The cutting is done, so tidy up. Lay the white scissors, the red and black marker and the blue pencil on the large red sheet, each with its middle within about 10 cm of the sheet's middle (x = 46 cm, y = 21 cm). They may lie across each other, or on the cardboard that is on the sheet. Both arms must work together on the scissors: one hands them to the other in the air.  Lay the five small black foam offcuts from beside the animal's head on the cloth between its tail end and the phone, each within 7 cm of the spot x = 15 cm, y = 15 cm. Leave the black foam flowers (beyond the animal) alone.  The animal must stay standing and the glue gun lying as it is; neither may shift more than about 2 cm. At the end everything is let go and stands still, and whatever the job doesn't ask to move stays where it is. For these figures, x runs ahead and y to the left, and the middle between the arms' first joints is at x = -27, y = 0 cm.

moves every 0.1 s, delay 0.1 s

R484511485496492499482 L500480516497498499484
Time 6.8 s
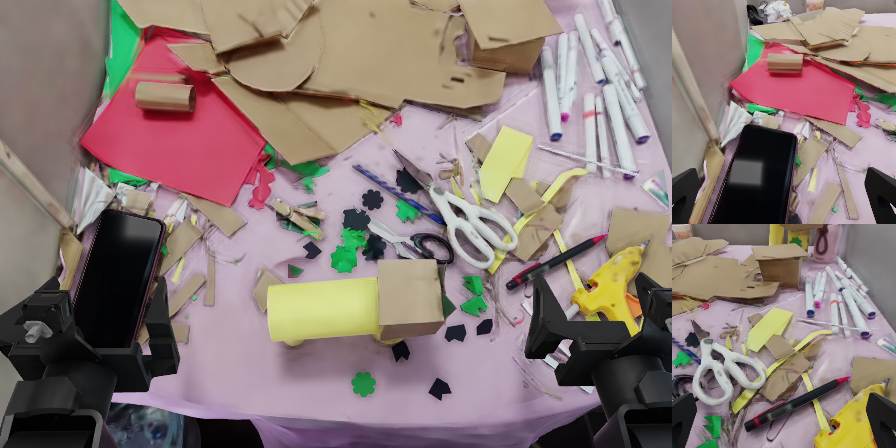C567 R565633293499535594600499501099e578645176 L447634291498537593600503501099e438646177

R468522470492483499482 L499458533494496499484
R464530459490480498474 L501432548500496498476
R466528460491481497483 L504435546499497497484
R464525462491481498474 L502445542496496498476
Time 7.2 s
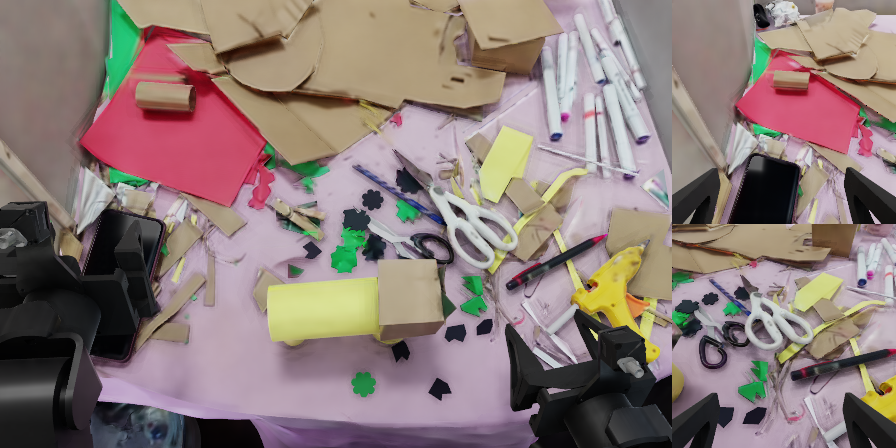C567 R551644281476546586596499527063e584643168 L446617304494547588600501506066e439643200

R463525462491480498483 L503448543495496498484
R479515476495489498492 L504468528499498498493
R495505491498497499500 L503489512
L501511500497500500500
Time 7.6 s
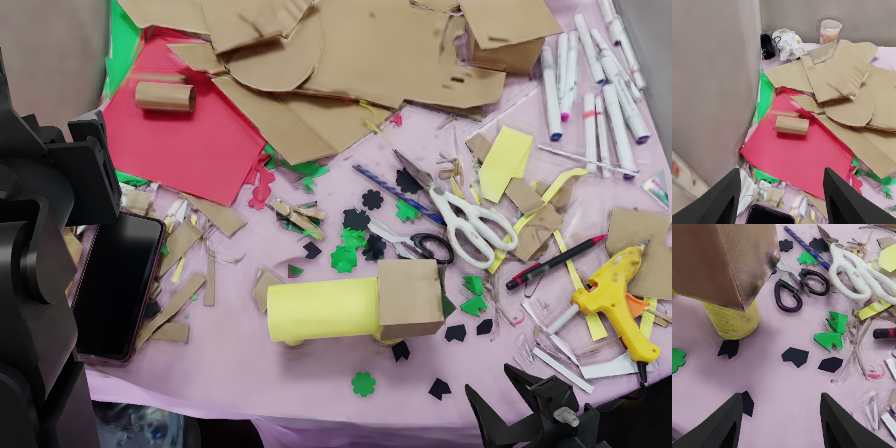C567 R542650271463553576590500544045e588641163 L446601315491548587600500510049e441636221

L501507500
L501503501
L501502501
L501502501
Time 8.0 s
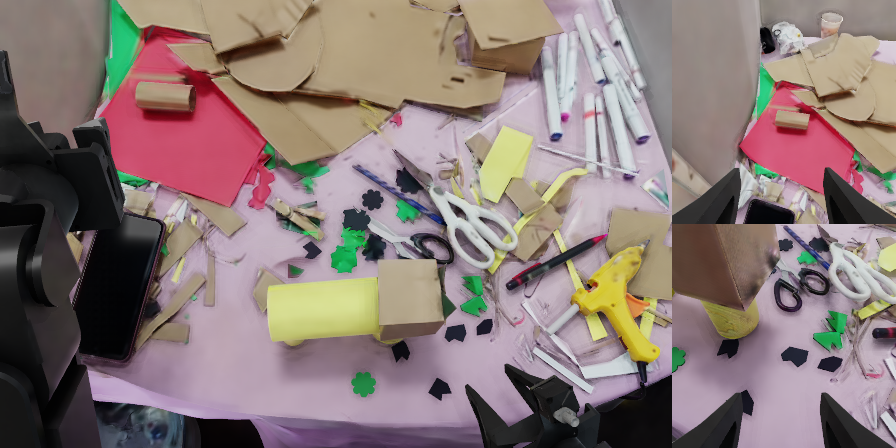C567 R542650271463553576590500544045e589641163 L446603315492549587600500510049e441637220

hold
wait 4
R489509497503503502500
R478517495506506503500
R469525491503505505500
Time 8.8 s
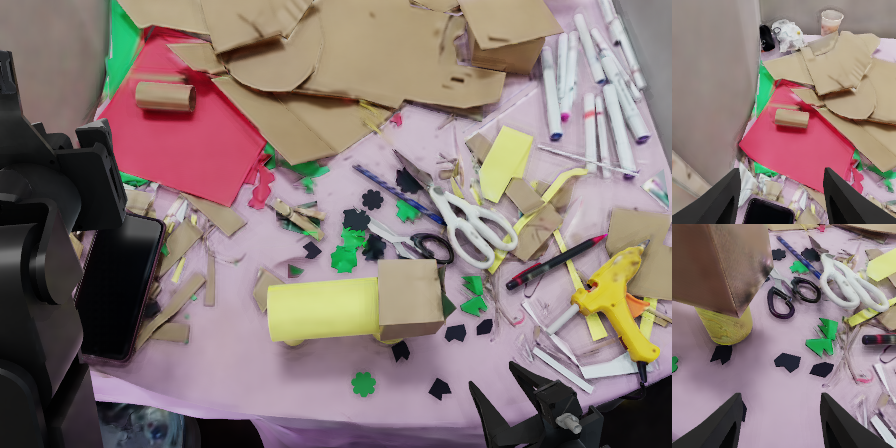C567 R540651271467547582592496539045e586641161 L447603315492549586600500510049e441637220

R472527494501504504500
R485522501500503502500
R488520503
R494513503
